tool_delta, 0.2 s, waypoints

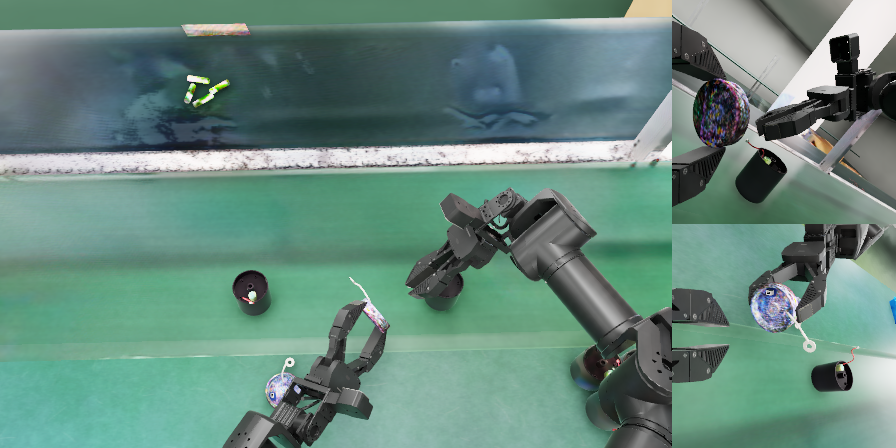R 154 1068 444, -64 70 -32, -16 29 94, 21. L 65 1072 389, 49 6 87, 51 79 -34, 74. Camera 1210, 0 88 48, 100 0 0

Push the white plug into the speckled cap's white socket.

R492506494496497496499 L497500507494501500485
